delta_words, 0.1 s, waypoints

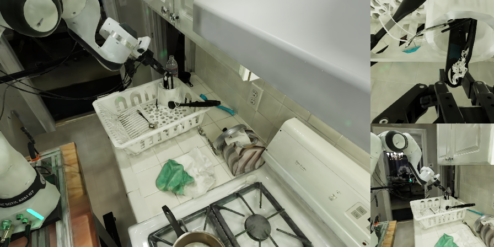R -90 534 911, 68 72 13, -32 14 94, 23. Camera 712, 0 69 72, 100 0 0

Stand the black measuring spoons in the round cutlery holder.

R right 3 down 11 away 5 ccw 1 tipleft 2 close 22
